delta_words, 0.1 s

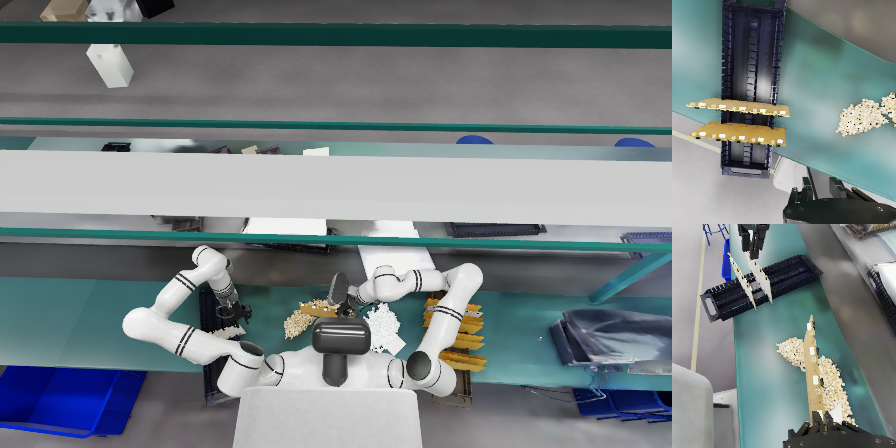R 0 1105 392, -39 92 7, 20 1 98, 7. L -327 1095 354, 8 97 -22, 93 1 38, 28. Camera 1355, -1 82 57, 100 1 0

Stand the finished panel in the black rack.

R left 32 away 1 ccw 1 close 7 L right 20 up 1 away 7 tipnear 1 ccw 9 close 1
